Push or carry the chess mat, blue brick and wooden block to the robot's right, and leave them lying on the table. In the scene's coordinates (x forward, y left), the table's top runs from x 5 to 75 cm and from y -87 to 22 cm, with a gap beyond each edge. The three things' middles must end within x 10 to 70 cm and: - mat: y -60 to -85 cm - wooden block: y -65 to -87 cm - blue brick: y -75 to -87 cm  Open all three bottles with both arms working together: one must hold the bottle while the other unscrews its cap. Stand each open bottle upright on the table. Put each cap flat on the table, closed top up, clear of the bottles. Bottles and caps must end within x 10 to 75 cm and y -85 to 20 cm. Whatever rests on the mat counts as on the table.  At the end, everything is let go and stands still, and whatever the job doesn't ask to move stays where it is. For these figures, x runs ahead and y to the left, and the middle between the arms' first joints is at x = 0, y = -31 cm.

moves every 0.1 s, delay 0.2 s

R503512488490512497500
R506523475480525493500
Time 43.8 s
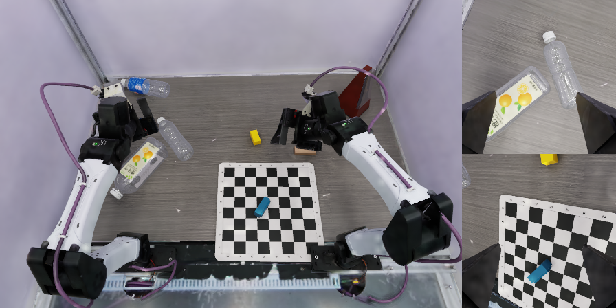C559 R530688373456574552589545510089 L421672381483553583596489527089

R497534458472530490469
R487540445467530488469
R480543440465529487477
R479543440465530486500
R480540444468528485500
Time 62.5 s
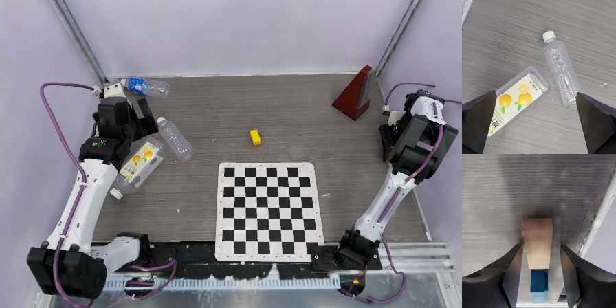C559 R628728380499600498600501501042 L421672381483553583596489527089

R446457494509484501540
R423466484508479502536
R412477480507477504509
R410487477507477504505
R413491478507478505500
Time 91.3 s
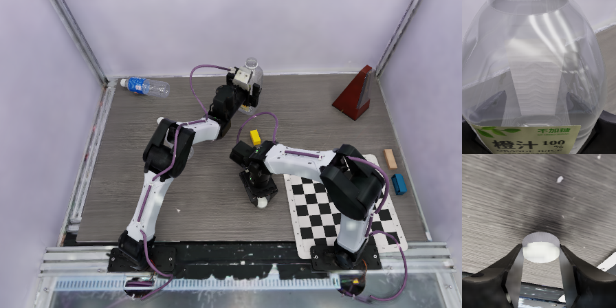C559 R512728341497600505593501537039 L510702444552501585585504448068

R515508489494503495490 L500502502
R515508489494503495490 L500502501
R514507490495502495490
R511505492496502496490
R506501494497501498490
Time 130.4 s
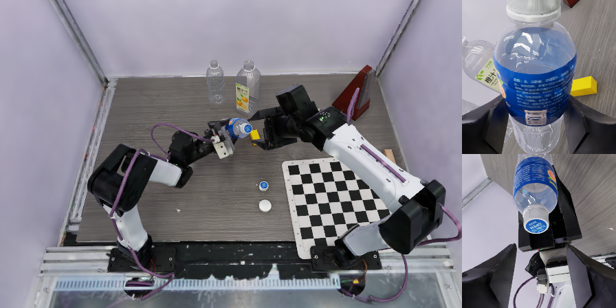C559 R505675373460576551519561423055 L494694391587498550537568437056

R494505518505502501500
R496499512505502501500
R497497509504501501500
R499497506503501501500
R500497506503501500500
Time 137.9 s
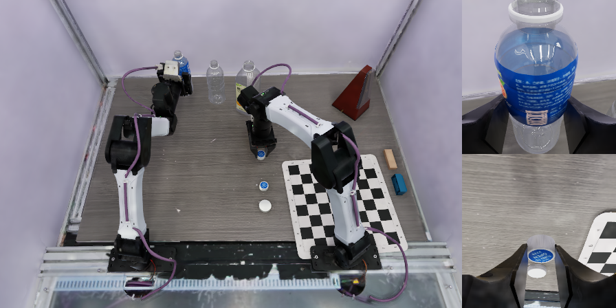C559 R514718377498600508600501509029 L444701457517495598599502483056

R509532491493504498490 L496511506502497500490
R510527492494504497490 L496506506503497500490
R511522491494504497490 L496503506503497500490
R511518491494504497490 L496503506503497500490
R512516491494503497490 L496503506503497500490
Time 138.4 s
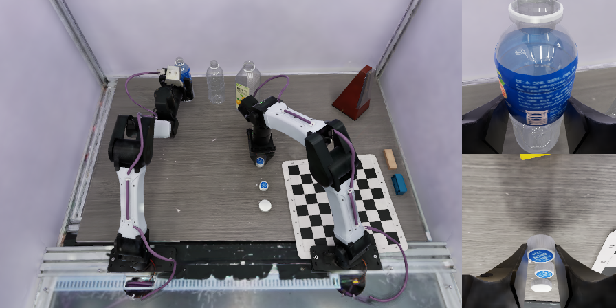C559 R513726376498600505600502507029 L444706457517497599599502483056

R511515491494503496490 L496503506503497500490
R512515490494503496490 L496503506503497500490
R512515490493503496490 L496503504502497500490
R511514491494503497490 L497503502
R508509494496502498490 L498503501
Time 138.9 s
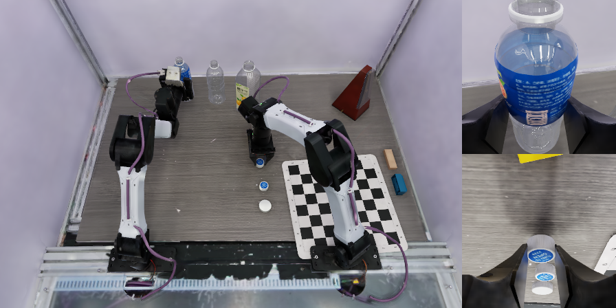C559 R514728375498600504600501506029 L444706458515494599599502485056

R505503495497501499490 L499503501
R501499498 L500503500
R500498498 L501503500
L501502499
L501502499
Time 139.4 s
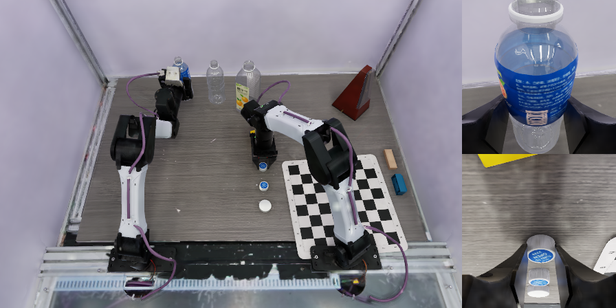C559 R516730374500600501600500504029 L443706458514494599599502487056

L501503499
L501502499
L501502499
L501502499
R499499502 L501502499
R499499502 L501502499
R499499502 L501502499
R499499502 L501502499
R499499502 L501502499
R499499502 L501502499
R499499502 L500502500
R499499502 L500502500
R499499502501500500522 L500502500499500500528
R499499502501500500522 L501502500499500500528
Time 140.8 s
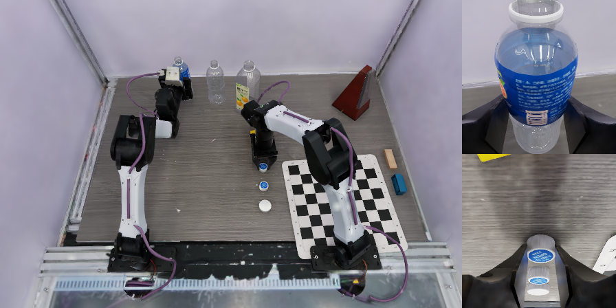C559 R516730374500600499600500504029 L443706458513494599599502487056

R499499502501500500521 L501502500499500500526
hold
L500495500
L499494500
L499494500
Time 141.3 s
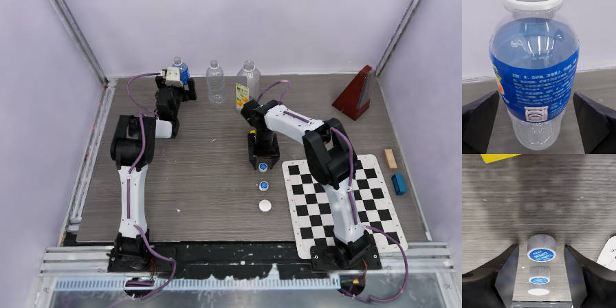C559 R516730374500600500600500504050 L443708458513497599599502487083

R503490495498499498500 L499488493505500500500
R507481490496499497500 L498483486507500499500
R510467490497498498500 L497483471506500499500
R513458491499498499500 L495478460506500499500
R525452485501497500500 L494466454506500499500
R537447481502497502500 L494457454508500499500
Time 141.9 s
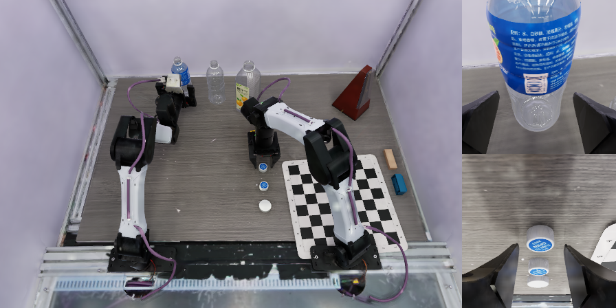C559 R516727373501600497600499504050 L442714452513500599599502487083

R551449475502498502500 L494451454508500499500
R560457467500500500500 L494451452507500499500
R553471469499500499500 L495453459507500499500
R542481473498500499500 L496453467508500499500
R525490482 L498464482507500499500
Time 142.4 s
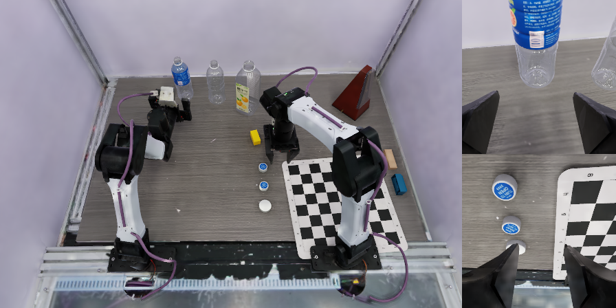C559 R530709368499600502600501503050 L440707433514502599599502486083

R515497487 L499477491505500500500
R509500490 L500486497504500500500
R507501491 L500491498
R506500492 L499490498
R506500492 L499490498
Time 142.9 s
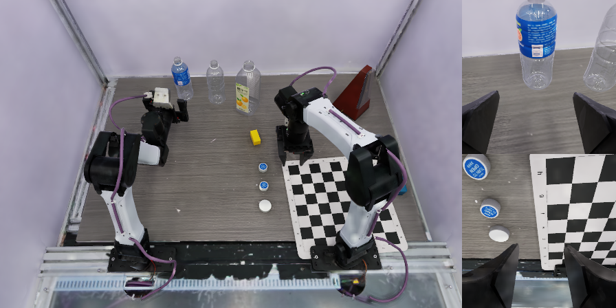C559 R537705364499600501600501503050 L439699427514497599599502487083

R506500493 L499490498
R504498496 L500490498
R502498498 L500491499
L500494500
hold
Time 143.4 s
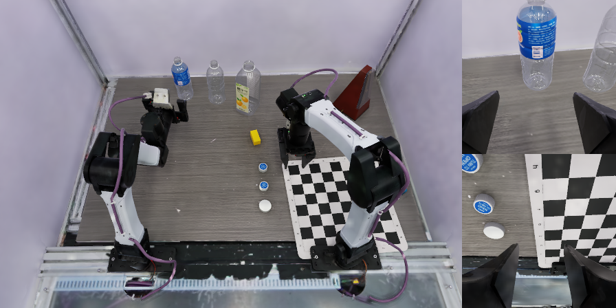C559 R538705362500600500600500504050 L439697426514496599599502487083

hold
hold
hold
hold
hold
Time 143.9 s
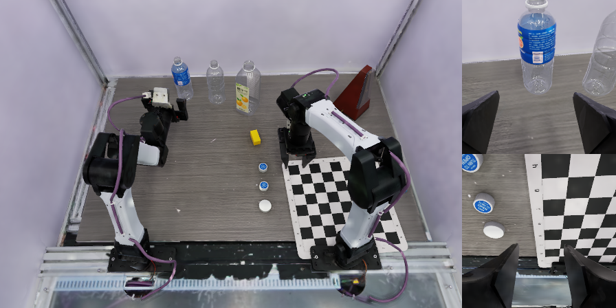C559 R538705362500600500600500504050 L439696426513494599599502487083

hold
hold
hold
hold
hold
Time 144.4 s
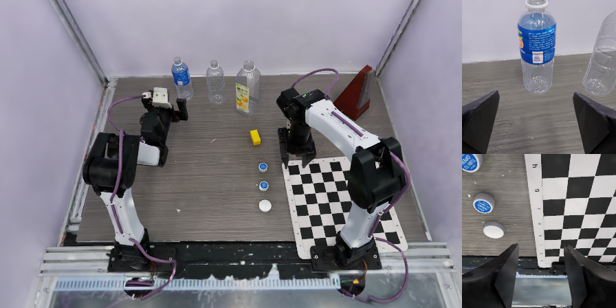C559 R538705362500600500600500504050 L439696426513494599599502487083

hold
hold
hold
hold
hold
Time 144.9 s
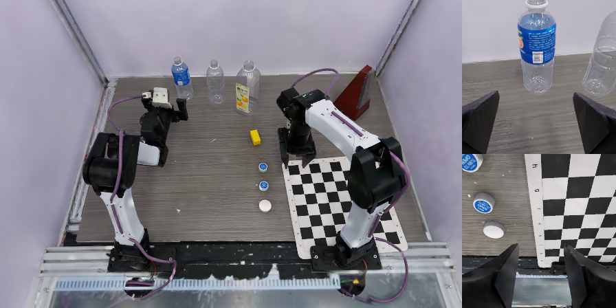C559 R538705362500600500600500504050 L439696426513494599599502487083

done
